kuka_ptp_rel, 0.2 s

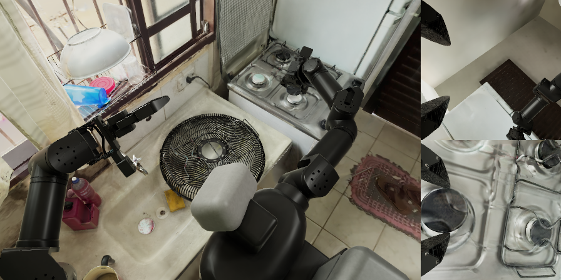R joints -121 -92 120 -58 -142 36 -60, 317 -830 254, 8 -47 -88, -98 -18 0, 73. L joints -115 33 -90 -78 -34 -46 47, 379 -102 727, -37 -90 24, 60 -42 -68, 80. Camera -43 214 1265, 38 -43 -82, -75 -66 0

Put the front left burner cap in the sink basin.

R: PTP_REL {A1 1.55, A2 3.73, A3 -2.45, A4 -4.17, A5 0.25, A6 3.01, A7 -0.72}
R: GRIP(66.5)
L: GRIP(79.7)
